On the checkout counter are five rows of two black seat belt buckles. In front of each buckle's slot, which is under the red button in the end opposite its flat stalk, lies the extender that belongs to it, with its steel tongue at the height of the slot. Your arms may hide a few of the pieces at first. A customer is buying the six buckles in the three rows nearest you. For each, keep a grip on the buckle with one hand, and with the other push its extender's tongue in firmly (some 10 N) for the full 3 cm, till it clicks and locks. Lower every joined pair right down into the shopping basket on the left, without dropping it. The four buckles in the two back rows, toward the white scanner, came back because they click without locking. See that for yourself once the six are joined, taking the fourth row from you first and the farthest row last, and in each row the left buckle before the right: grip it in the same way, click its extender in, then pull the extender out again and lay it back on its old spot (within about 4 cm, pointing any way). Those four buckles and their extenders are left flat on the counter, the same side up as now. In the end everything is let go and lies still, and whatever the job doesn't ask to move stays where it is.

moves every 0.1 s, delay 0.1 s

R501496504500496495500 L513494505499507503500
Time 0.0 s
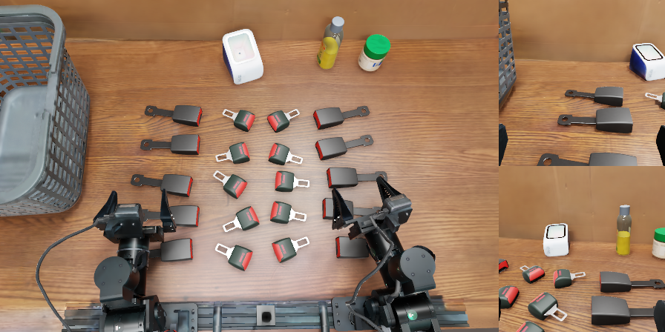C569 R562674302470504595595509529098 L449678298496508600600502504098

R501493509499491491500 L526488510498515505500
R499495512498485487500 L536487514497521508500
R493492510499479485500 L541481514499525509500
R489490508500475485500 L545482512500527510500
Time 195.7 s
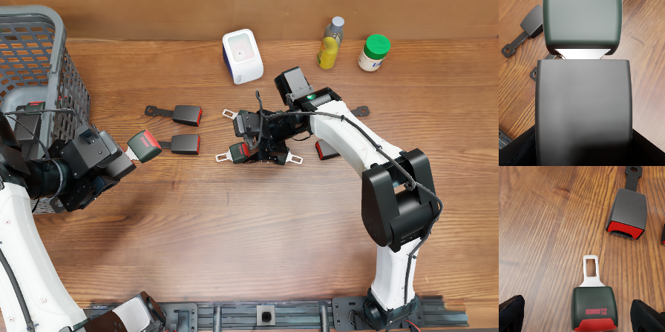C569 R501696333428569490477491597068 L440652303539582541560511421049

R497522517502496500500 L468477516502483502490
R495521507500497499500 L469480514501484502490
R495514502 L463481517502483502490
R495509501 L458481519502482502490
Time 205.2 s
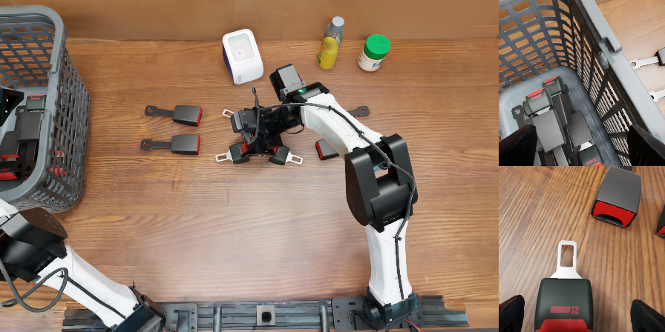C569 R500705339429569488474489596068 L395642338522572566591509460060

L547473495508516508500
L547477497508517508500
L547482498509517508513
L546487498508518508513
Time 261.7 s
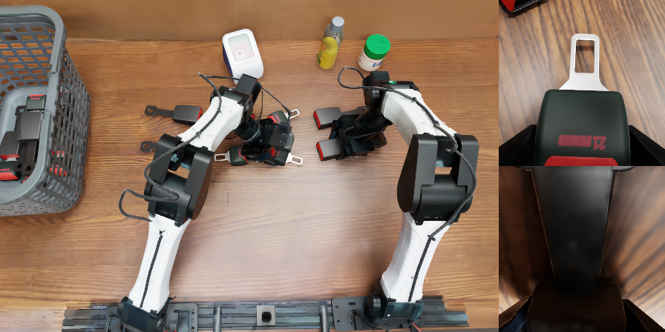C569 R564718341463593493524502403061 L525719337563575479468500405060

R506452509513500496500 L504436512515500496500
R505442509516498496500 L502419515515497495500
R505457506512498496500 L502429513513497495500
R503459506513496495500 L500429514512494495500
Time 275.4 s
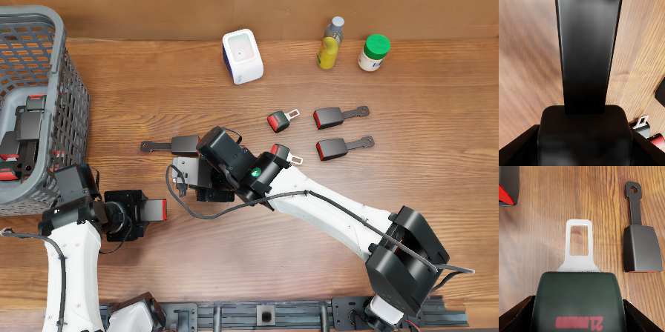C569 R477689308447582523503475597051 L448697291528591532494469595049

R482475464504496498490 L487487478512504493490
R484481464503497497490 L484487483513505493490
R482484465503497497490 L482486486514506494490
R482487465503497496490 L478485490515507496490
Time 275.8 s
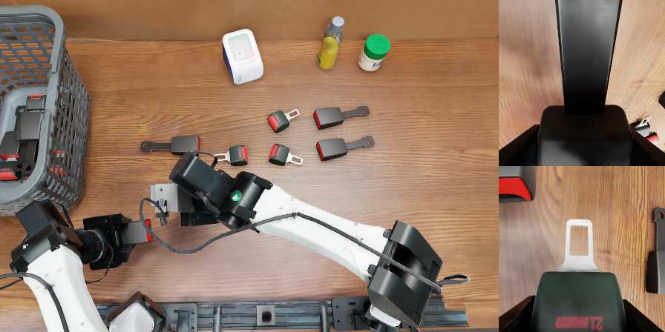C569 R470685295450584520493473596051 L441696279531588535485468594049

R483491467502497496490 L476483495515507497490
R489496479501500497490 L482482505516508501490
R491496483501500498490 L484484506515507501490
R492495485501501498490 L487485504512505499490
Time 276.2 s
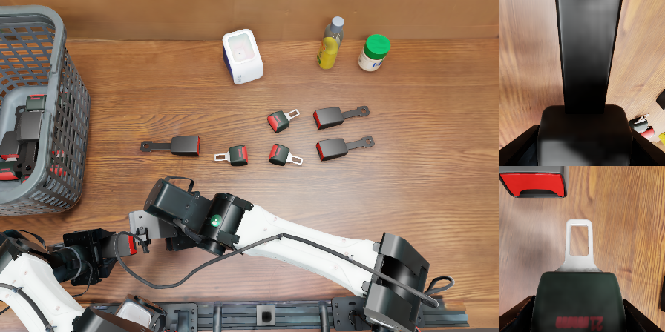C569 R464683285452586518485472595051 L434696274535586538485465593049

R491493482502500498490 L486487503511504499490
R492493483501500499490 L487487505511503500490
R494494487501500499490 L489488505510503500490
R495494490 L490488506509502500490
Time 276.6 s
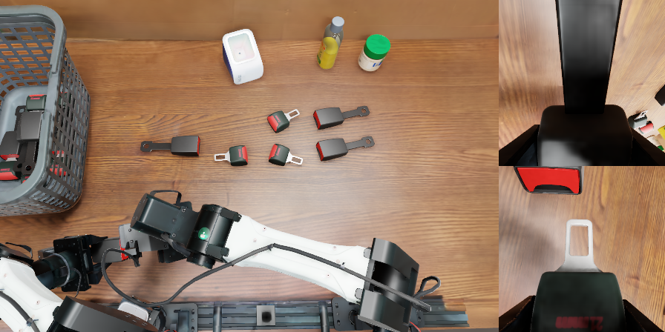C569 R461683279454587518482471594051 L430695271538584539485464592049

R497495494 L493488508509502500490
R499497494 L498490508507501499490
R502499494502502500490 L502491508506500498490
R502501492502502500490 L504492508504499497490
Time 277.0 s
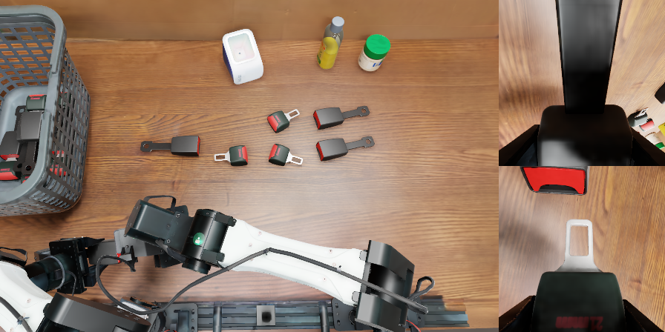C569 R460683277455587518482471594051 L429695270539583539486463592049

R503503491502502500490 L507493508503499496490
R505504493 L506494508503499496490
R507504495 L505493508504499497490
R507501497 L505493508505499497490
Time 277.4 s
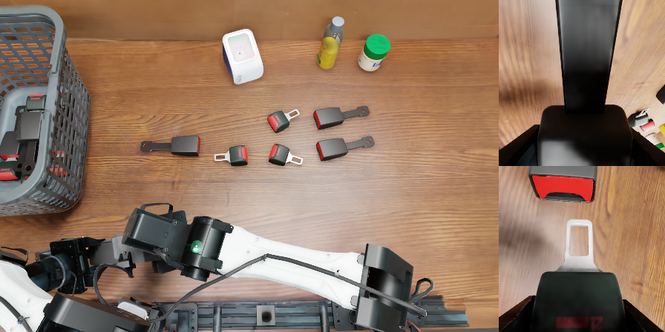C569 R459683275455587520481469593051 L429695270539584538486464592049

R506500497 L505493508505499497490
R506500497 L505493508505499497490
R506500497 L505493508505499497490
R505497497 L504493508505499498490
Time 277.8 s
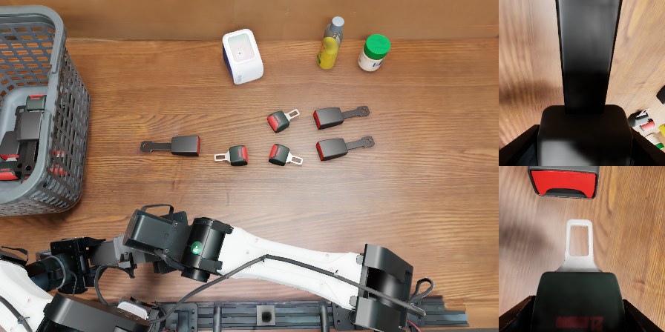C569 R460685275456587520482469593051 L430695270540583538485465592049

R503493498 L502494507505499499490
R501491499 L501496505503499499490
R500492500 L500497503
R500496500 L500498501
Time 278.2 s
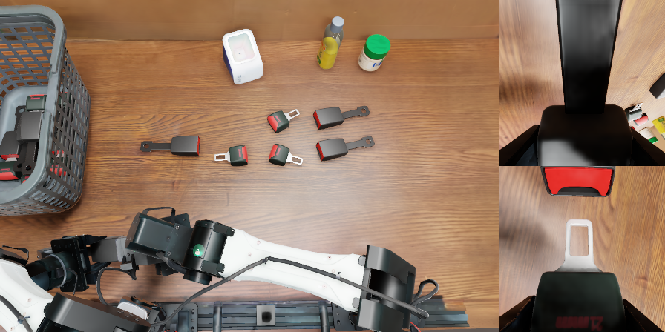C569 R461684275456587521483469594051 L431694272541581541483462591049

hold
hold
hold
hold
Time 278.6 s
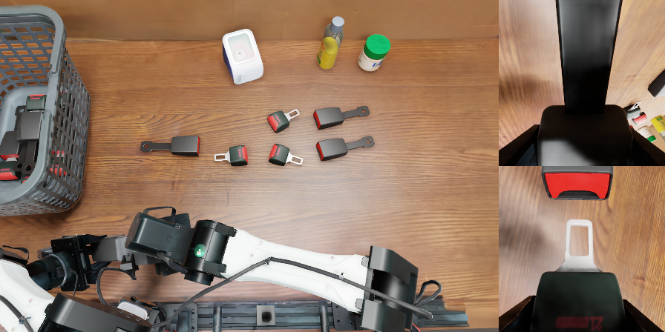C569 R461684275455587521483469594051 L431693272541581542483461591049

L503499502499502500490
R500500500500501500490 L506499503499502499490
L507499504498502499490
L505500503498502499490
L506500503498502498490
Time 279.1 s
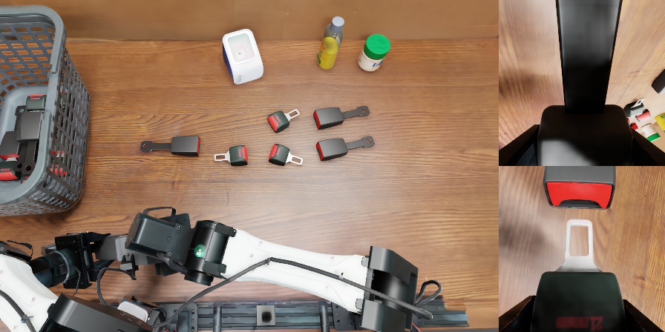C569 R461684275455587521484469594051 L433693273543581540485462592049

R500500500500502500490 L506500503498502498490
L506500503498501498490
L503500502
hold
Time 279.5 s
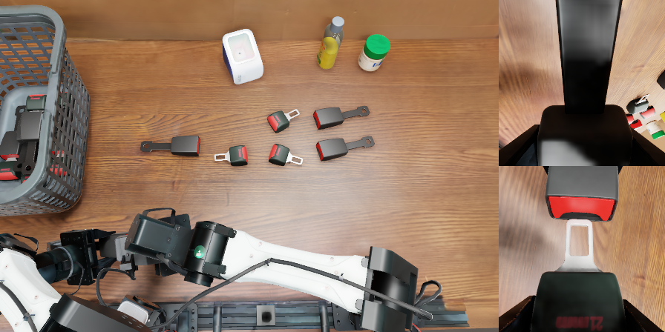C569 R461684275455587522485469594051 L435693274545581538487464593049

hold
hold
R500500502500501500490 L504499502499501498490
R500500503500503500490 L508499503499502497490
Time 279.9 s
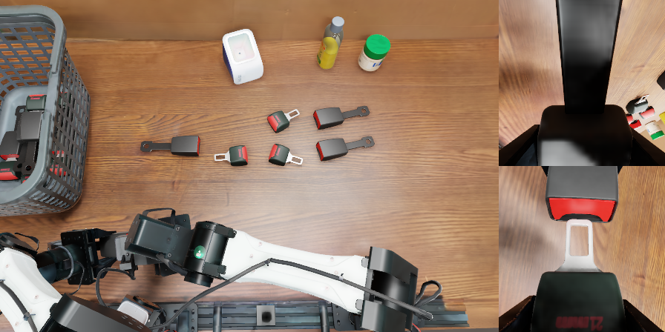C569 R461683275455587522486469594051 L435693274546581537487465593049

R500500503500503500490 L510498504499502496490
R500500503500503500490 L510498505499502496490
R499499502500502501490 L512496506500502495490
R498499501499502502490 L514494507501502494490
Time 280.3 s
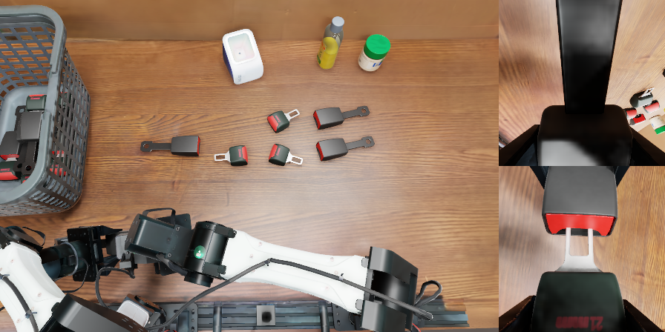C569 R461683275456587523488469594051 L439692275550580534489467594049

R493499496497500503490 L520489509503502490490
R489500490496498504490 L524485511505501487490
R485502484494496505490 L524484511506500486490
R480504478492493506490 L529482511507498482490
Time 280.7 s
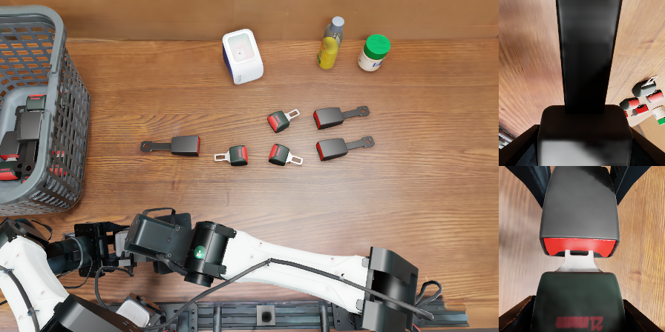C569 R461683276456586525491468594051 L442691276554577533491467594049

R475505471490490507490 L532479511507497478490
R470506466489487508490 L534476512508496476490
R471506466489488508490 L533477512508496477490
R472506466489488507490 L533477512508496477490
R477506472490490506490 L527481511507496481490
R480506476492491505490 L523484509506497484490
R483505479493492504490 L520487508506498486490
R483505479493492504490 L520487508506498486490
R485505482493493504490 L517489508505498488490
R487504484494494503490 L515490507505498490490
R489503486495495503490 L512492506504498491490
R490502488496496502490 L510493505504499493490
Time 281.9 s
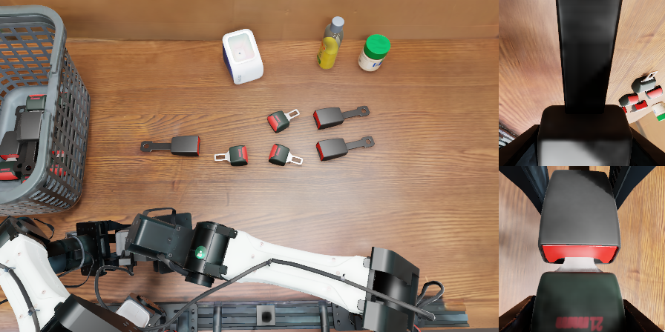C569 R461683276455586526492467594051 L444690277556576533490467594049

R492502491496496502490 L508495505503499494490
R494501493497497502490 L506496504503499495490
R493501492497497502490 L506496504503499495490
R493501492497497502490 L506496504503499495490
R493501492497497502490 L506496504503499495490
R493501492497497502490 L506496504503499495490
R493501492497497502490 L506496504503499495490
R493502492497497502490 L506496504503499495490
R493502492497497502490 L506496504503499495490
R493502492497497502490 L506496504503499495490
R499503497499499499490 L500502501500500500490
R504504502500501497490 L494507498498501504490
R510503509503503496490 L486511495497501508490
R515502514504505494490 L479515492495501512490
R520500518506507493490 L474517489493502515490
R522498521507508492490 L469519488491502518490
R525497523508508492490 L465519487491502520490
R524497523507508492490 L467518488491501519490
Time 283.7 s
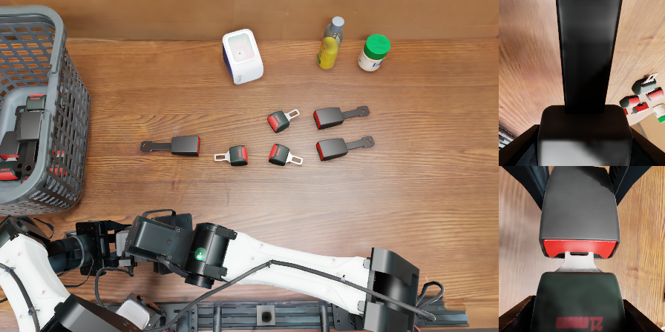C569 R463683277459587528492466594051 L441692277551580532493467594049

R514495521506506497490 L479511487491500512490
R512496516504505497490 L481508490493500510490
R512496514504504498490 L480507492494500510490
R512495514504504498490 L479506493495500510490
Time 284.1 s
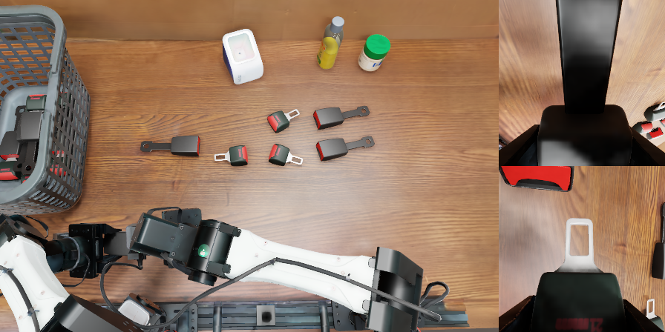C569 R468683281465587535495461592051 L436695275543586527497471596049

R513496513503504498490 L478506494495499510490
R513497513503504497490 L478506493495499510490
R512499512502504497490 L481505493495499509490
R509500510502503498490 L483504494496499508490
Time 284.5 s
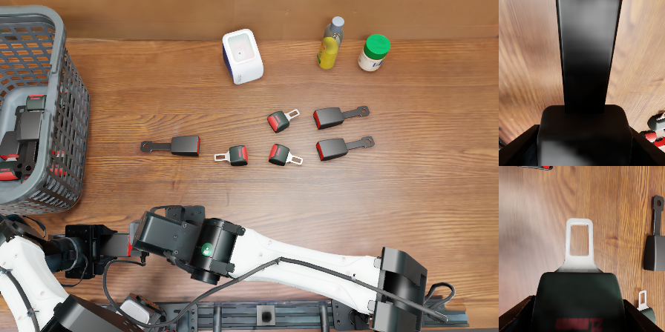C569 R470681283467586538496458591051 L434696274539589526499473596049

R507500509501503498490 L485504495497500507490
R507500507 L486503496497499506490
R506500507 L487503496497500506490
R504499507 L487503496497500506490
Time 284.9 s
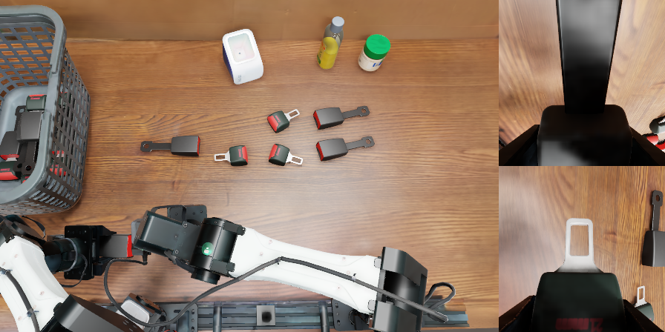C569 R471681283468586539497458591051 L433696274538589525499474597049

R504499506 L489502496497500505490
R502499504 L493502497498500503490
R500498502 L496502498
L498501499
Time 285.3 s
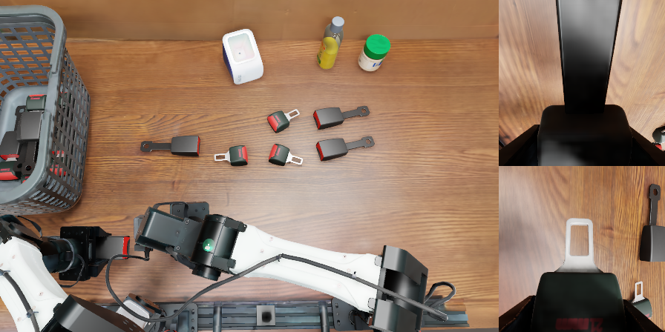C569 R472682285470587540498458591051 L430696273534591523499476597049

R499498500
R498498501
R498498501
R499498500
R499498500
R498498500
R498498500
R499498500
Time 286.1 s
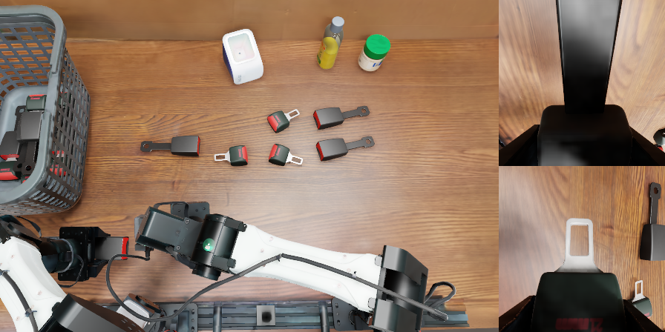C569 R472681285470587540498458591051 L430697272533592522500476597049

hold
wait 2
R509506511498501501490 L514505501500500501490
R518511521496501502490 L527511502501500503490
R519513520496501502490 L530512500
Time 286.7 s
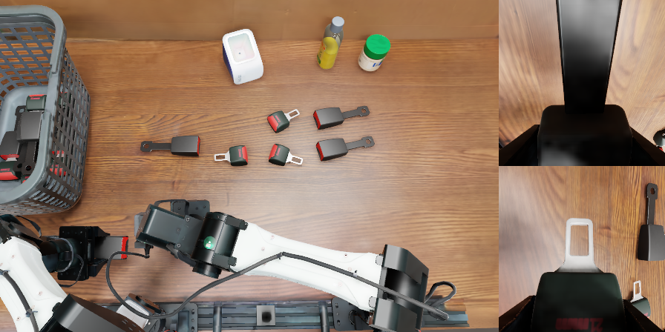C569 R472681287469586540501458591051 L430697274531592524502474597049

R519517520495499502490 L535510507498497501490
R515519521495498505490 L533509518497497502490
R516520524494499506490 L534508524497495503490
R517520522494499504490 L527506525496493501490
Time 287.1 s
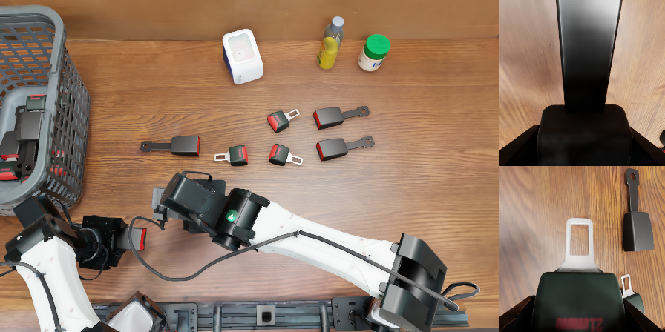C569 R478683299465584541509460591051 L439699280526593526509471595049

R513519517494498504490 L519504526496492501490
R511519515495497505490 L513501531497492501490
R508516506495496503490 L506499523498493502490
R509521507494496502490 L504497528499494502490
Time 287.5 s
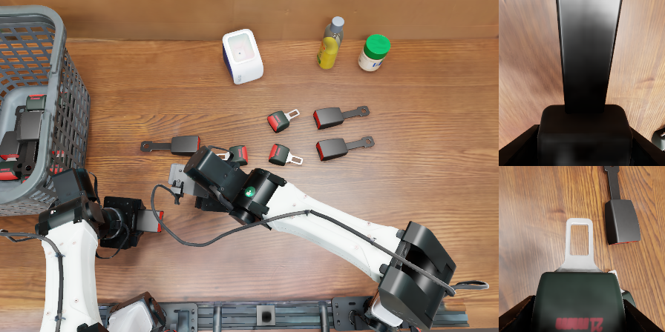C569 R482686309461583540516463592051 L446700290525594525508473596049

R508525511493497503490 L505499532498496502490
R512531518492498503490 L507499541498498502490
R510532510493497501490 L505498530499498502490
R509535509492497501490 L505498530499498503490
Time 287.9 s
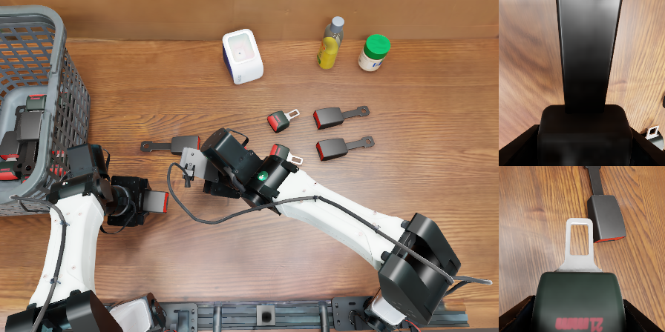C569 R486687317457581540521466592051 L448700301525594523508474596049

R509535510492497502490 L505499533498498503490
R511534517492498504490 L507499542498499503490
R509532510492497502490 L505499531499499503490
R506527512493496503490 L505499531499499503490
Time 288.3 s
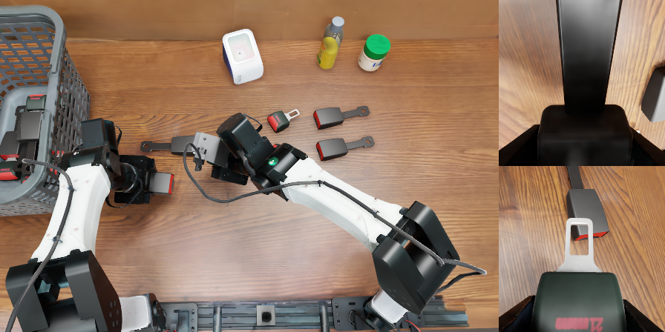C569 R489689325453579540526469591051 L451700312524595520509477597049

R502521517494496506490 L506499534498499503490
R502516527495497508490 L508499542497500503490
R500513518496497506490 L506499527498500502490
R498512517496497507490 L505499527498499503490
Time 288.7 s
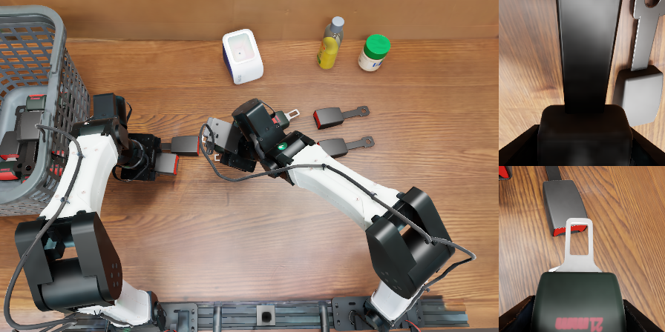C569 R493692334450577539530473592051 L453700324524595518511479597049

R499515518496496507490 L506498531498500503490
R503519524495497508490 L508499542499501503490
R503520517495497506490 L507499530
R501519516494497506490 L507499528499500503490
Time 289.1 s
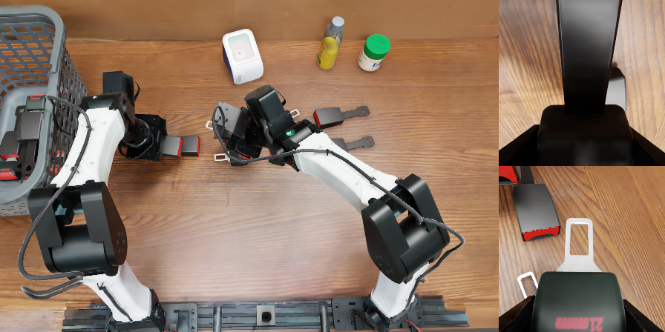C569 R495694342446574540534477591051 L454701335524596515513481597049

R500517518495497508490 L507499532498500503490
R502518524494499510490 L509500541499501503490
R502518516494499507490 L507500530
R501521515494498507490 L507501529499500503490
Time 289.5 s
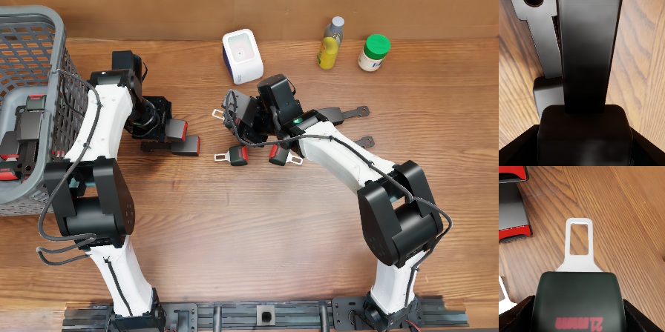C569 R499696351442571540538481590051 L456701347524596513516483597049

R500521518494498509490 L507501531498500503490
R504524524494499510490 L509504541499501503490
R504523515494499508490 L508503529500501503490
R501530511493498506490 L509511525499501503490
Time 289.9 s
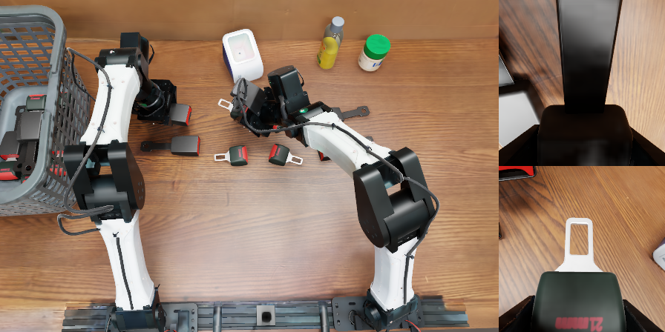C569 R502699359439568540542485589051 L458703358524596511517485597049

R496534510494497506490 L509515522498501502490
R496534508494497506490 L509516521
R498538499493497503490 L508519509497500501490
R496534494493497501490 L508517498495500501490
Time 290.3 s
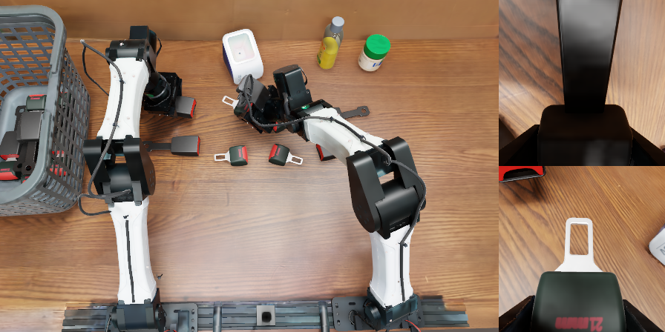C569 R503706364437567539544490589051 L459709366524597508519487597049

R493531492493496501490 L507513497495500500490
R493526492494496501490 L507507498497500500490
R493525491495497501490 L507506498498500500490
R493524490495497501490 L507505498498499500490
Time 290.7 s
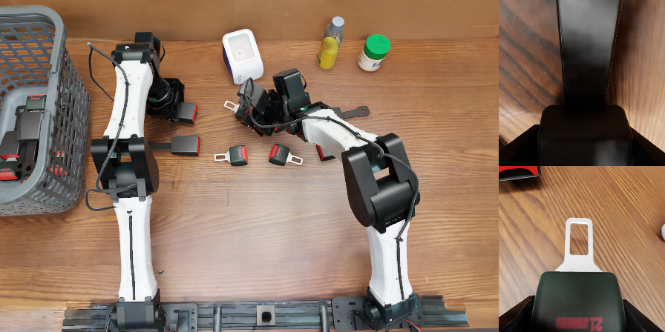C569 R504711364438569537544492589051 L460715365525597503519492598049

R493526489494497501490 L508506495
R494528489494497500490 L508508495497500500490
R494529489494497500490 L508510493496500500490
R495528489494497500490 L508511492495499500490
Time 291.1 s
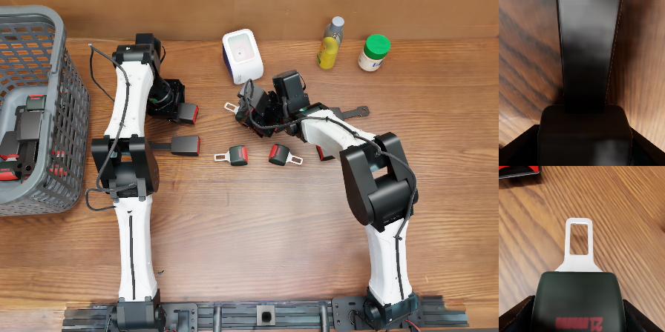C569 R504713364438569536544493589051 L460716365525597503519492598049

R495527489494497500490 L508513491494499500490
R495524490495497500490 L508511492495500500490
R495522490495497500490 L507507494496500500490
R495519491496497500490 L507504495
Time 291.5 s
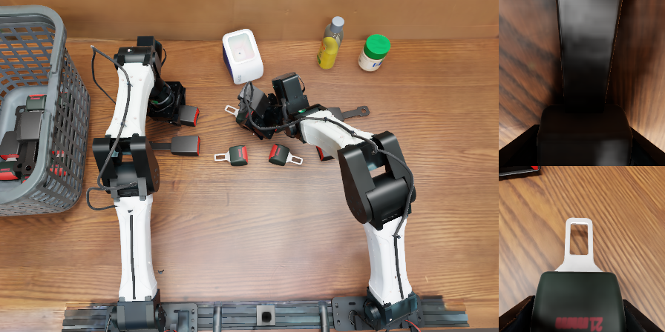C569 R504716363438570535544494589051 L460718364526597501519494598049

R495519491496497501490 L507504496
R495519491496497501490 L506504496
R495519491496497500490 L506504496
R495516491496497501490 L506504496
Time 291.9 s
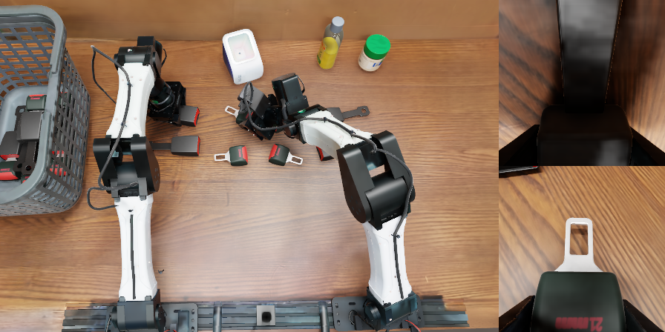C569 R504717363438571535544494589051 L461718364526596500519495598049

R496514492497497500490 L505504497
R497513492497498500490 L503504497
R498513492497499499490 L500504497
R499513492496499499490 L499504498
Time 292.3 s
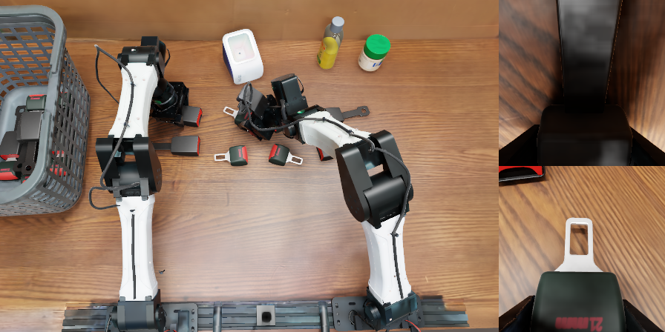C569 R503717363437570534543495590051 L462718364526596500519495598049

R500512493496499499490 L498504498
R501512493497500499490 L498504498
R502511494497500498490 L498504498
R502512493497500498490 L498504498
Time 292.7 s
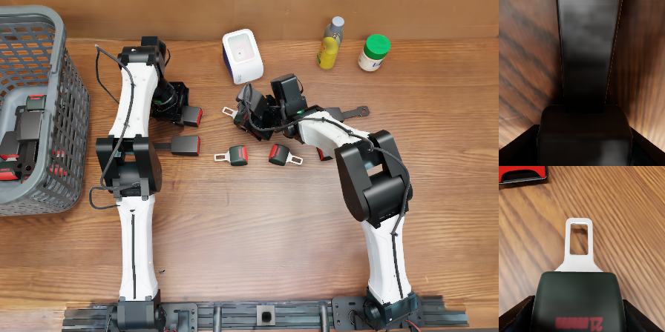C569 R502717363436569533542495591051 L462718364526596500519495598049

R502512493497500498490 L499504498
R502512493497500498490 L499504498
R502512494497500498490 L498504498
R502512494497500498490 L499503498
R502512494497500498490 L499504498
R502512494497500498490 L499503498
R502512494497500498490 L499503498
R502511494497500498490 L499503498
R502511494497500498490 L499503498
R502511494497500498490 L499503498
R501493496500500499490 L497485501503499501490
R499474498504500500490 L495467503507499502490
R499472499505500501518 L495465503507499502519
R499470499505500501518 L496464506508500502519
R499453503508501502513 L496446512513500501514
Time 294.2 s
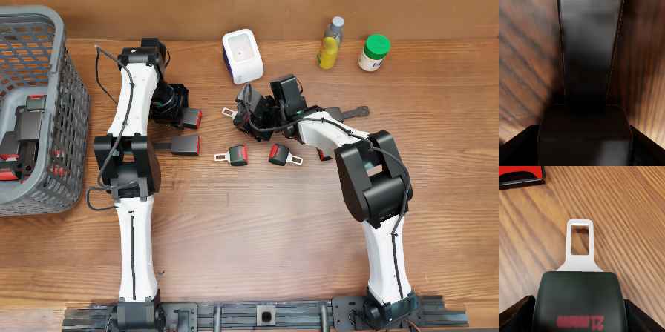C569 R502717362436569533541496591060 L462718362526597498518497598059

R500435507512501504500 L497428515517500501500
R503418511514504505500 L499414515521502502500
R503426511513504504500 L499426513518502502500
R507426511512506504500 L502426510518505502500
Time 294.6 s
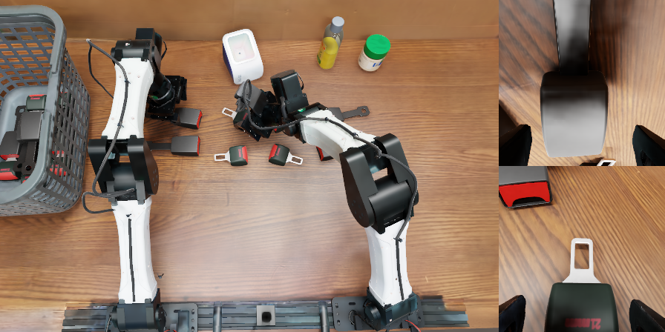C569 R501709362434567535542493591067 L462707364525597506518489598066

R515443509504511503500 L509447506516511503500
R522451507499517504500 L515457505517516504500
R527459507495521504500 L519460504518520505500
R530469504492523504500 L519463504518522506500
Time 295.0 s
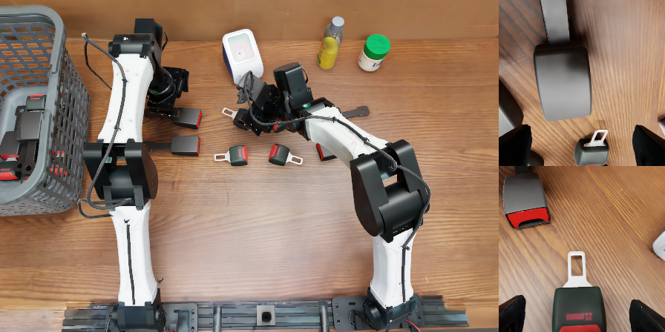C569 R503701362436567538548496588067 L465700364524596512526482595066

R533473506491525504500 L518465504519524506500
R535473508491526504500 L518466504519525506500
R534463514494527506500 L519466504520525507500
R533454519496528507500 L520466505521526507500
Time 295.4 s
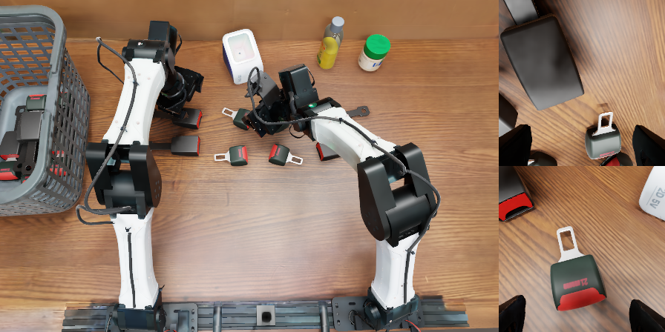C569 R509703361443573538565511575067 L471699364523596518547473584066

R533452519496528507500 L521466504520526507500
R532451520497528507500 L520466504520526507500
R531450521498528507500 L520466505521526507500
R531449521498528507500 L520466504521526506500
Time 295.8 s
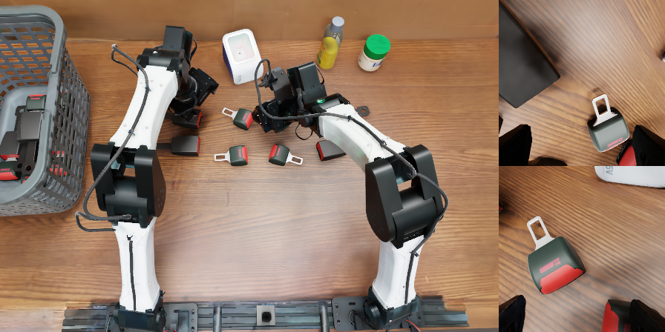C569 R517703361451578539580523555067 L478700363524594524566466567066

R532454520497527506500 L520465504521526506500
R532460519497527506500 L520465504520525506500
R531468519496526505500 L520465504520525506500
R531477517494525504500 L520465504520524505500
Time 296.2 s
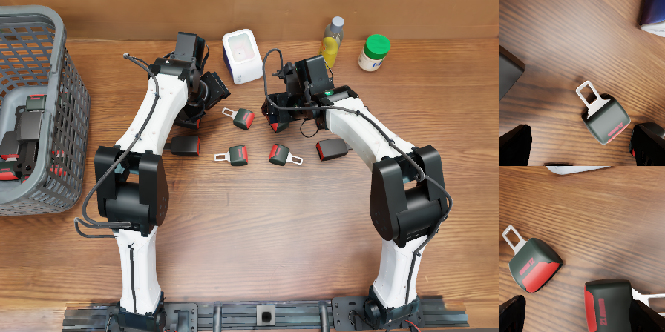C569 R524701363458582538590532531067 L485700363526592530581462545066

R531475517495526504507 L521464503521525505500
R532478517494526503507 L523463503521526505500
R533479515493527503500 L525462502522526504500
R533477516494527503500 L525462502522527504500
